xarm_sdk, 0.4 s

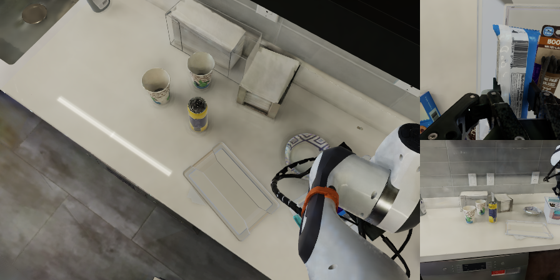R 519 -227 162, -16 -19 -97, 59 76 -25, 35. Camera 298 95 959, 31 11 -94, 35 -94 1
arm.set_servo_cartesian([519.4, -227.0, 161.9, -165.5, -0.5, 142.0])
arm.set_gripper_position(340)

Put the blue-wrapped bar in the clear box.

arm.set_servo_cartesian([522.3, -227.8, 100.5, -165.8, 0.4, 140.6])
arm.set_gripper_position(0)
